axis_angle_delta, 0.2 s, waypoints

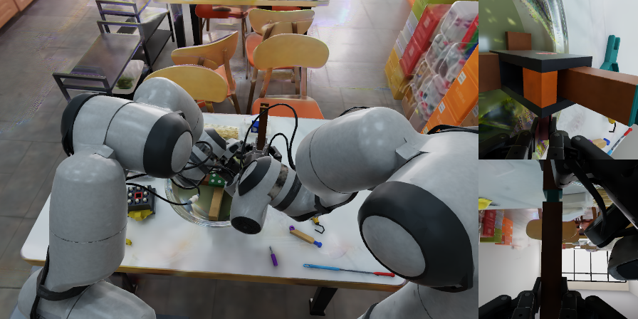R 542 -18 229, 96 -8 -26, 8 100 0, 25. L 483 -11 25, -16 -67 -72, -6 -72 69, 16. Camera -120 -2 952, 63 5 -78, 8 -100 0

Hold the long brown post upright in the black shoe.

right position: 0.0 0.0 0.1; rotation: 0.34 0.42 0.84 0.6; gripper: 0.0
left position: 1.8 -0.2 0.1; rotation: 0.63 -0.28 0.72 0.6; gripper: 0.0
